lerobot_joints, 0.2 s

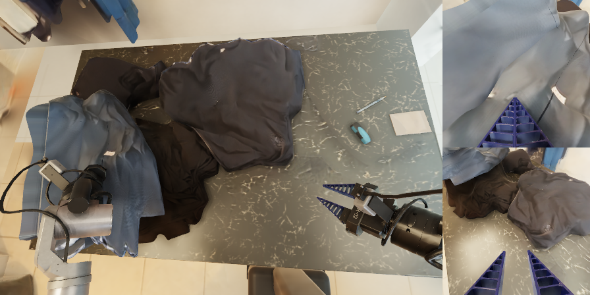R joints 22 -149 -40 -137 -144 -6 -109, 363 19 276, 42 75 -52, 87 -49 0, 35. L joints 71 105 71 -83 74 50 35, 407 710 262, 51 56 -65, 76 -65 3, 0. Camera 296 205 896, 29 13 -95, 4 -99 -13
{"right_j1.pos": 22.5, "right_j2.pos": -149.2, "right_j3.pos": -40.4, "right_j4.pos": -136.5, "right_j5.pos": -144.5, "right_j6.pos": -6.4, "right_j7.pos": -109.1, "right_grip.pos": 34, "left_j1.pos": 70.6, "left_j2.pos": 105.1, "left_j3.pos": 71.1, "left_j4.pos": -83.4, "left_j5.pos": 73.8, "left_j6.pos": 50.2, "left_j7.pos": 35.1, "left_grip.pos": 0}

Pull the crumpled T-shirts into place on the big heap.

{"right_j1.pos": 22.5, "right_j2.pos": -149.2, "right_j3.pos": -40.4, "right_j4.pos": -136.5, "right_j5.pos": -144.5, "right_j6.pos": -6.4, "right_j7.pos": -109.1, "right_grip.pos": 35, "left_j1.pos": 71.1, "left_j2.pos": 103.4, "left_j3.pos": 70.9, "left_j4.pos": -86.6, "left_j5.pos": 73.4, "left_j6.pos": 52.2, "left_j7.pos": 34.2, "left_grip.pos": 0}
